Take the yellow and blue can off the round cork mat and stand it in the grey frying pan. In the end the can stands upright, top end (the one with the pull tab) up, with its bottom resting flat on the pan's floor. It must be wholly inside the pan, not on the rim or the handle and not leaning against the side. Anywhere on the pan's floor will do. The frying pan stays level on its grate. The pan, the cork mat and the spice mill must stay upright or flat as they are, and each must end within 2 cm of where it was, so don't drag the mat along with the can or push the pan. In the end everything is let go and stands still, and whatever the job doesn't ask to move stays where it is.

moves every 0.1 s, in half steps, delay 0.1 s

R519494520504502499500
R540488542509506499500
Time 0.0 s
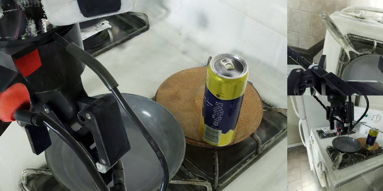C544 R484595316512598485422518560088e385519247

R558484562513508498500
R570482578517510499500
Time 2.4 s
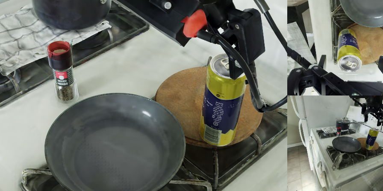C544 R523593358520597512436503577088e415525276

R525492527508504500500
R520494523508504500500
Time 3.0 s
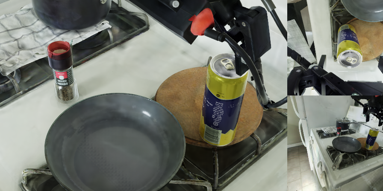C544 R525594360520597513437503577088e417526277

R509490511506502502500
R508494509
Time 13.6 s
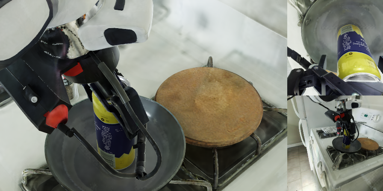C544 R492616355520597515438501578088e399519263

R503488511
R503490509
R500492506
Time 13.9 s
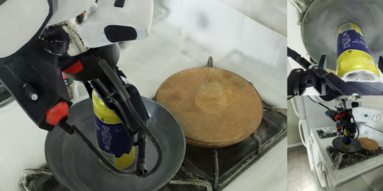C544 R492615355520597516437501578088e399519263

R499498504
hold
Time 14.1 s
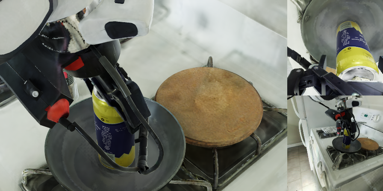C544 R493615356521597516437501578088e399519263

R492478498
R487454494
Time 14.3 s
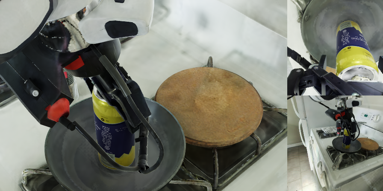C544 R493615356521597516437501578088e399519263

R479416487
R472388483
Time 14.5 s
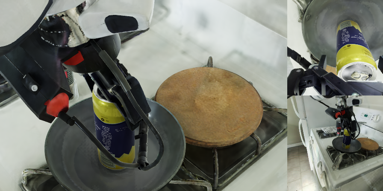C544 R492610355520597515438501578088e398519261

R469386480
R469398480
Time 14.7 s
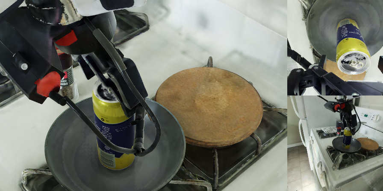C544 R491604354520597515438501578088e396519259

R477438487
R485472495
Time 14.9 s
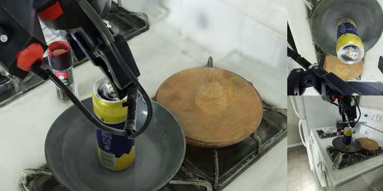C544 R489595353521597516438501578088e393519256

R493498502
R496508505
